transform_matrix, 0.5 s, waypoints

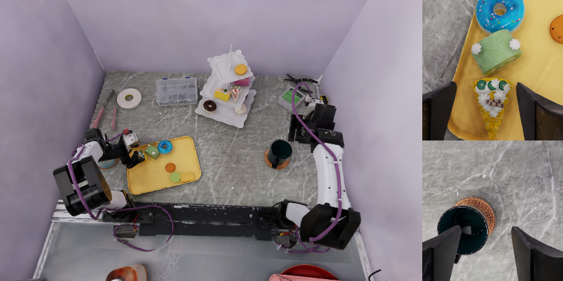R 292 -344 173, 64 -2 -77, -4 -100 -1, 63. L 248 297 52, 46 -70 -55, -85 -53 -4, 71. Camera -161 -13 972, 46 1 -89, 4 -100 1
right matrix: 0.765 -0.042 0.643 0.292 -0.037 -0.999 -0.022 -0.344 0.643 -0.007 -0.765 0.173; gripper: 0.063
left matrix: 0.259 -0.849 0.460 0.248 -0.484 -0.526 -0.699 0.297 0.836 -0.041 -0.547 0.052; gripper: 0.071

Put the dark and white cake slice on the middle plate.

right gripper: 0.062
left matrix: 0.288 -0.846 0.450 0.240 -0.466 -0.534 -0.705 0.294 0.837 -0.007 -0.548 0.036; gripper: 0.070
